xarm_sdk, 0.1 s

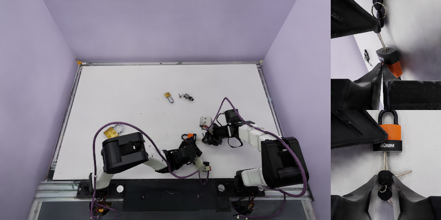R 225 -174 35, 14 74 -66, 98 -20 -1, 23. L 223 -111 33, 61 -62 -49, -36 34 -87, 0. Camera -156 7 953, 51 1 -86, 0 -100 -2
right.set_servo_cartesian([225.4, -173.8, 35.5, -179.0, -48.5, 77.7])
right.set_gripper_position(223)
left.set_servo_cartesian([223.2, -111.2, 32.6, -119.6, -0.6, -134.9])
left.set_gripper_position(0)

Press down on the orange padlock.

right.set_servo_cartesian([225.5, -170.9, 34.4, -178.6, -51.0, 77.4])
right.set_gripper_position(4)
left.set_servo_cartesian([221.0, -105.5, 20.3, -122.4, 0.3, -135.4])
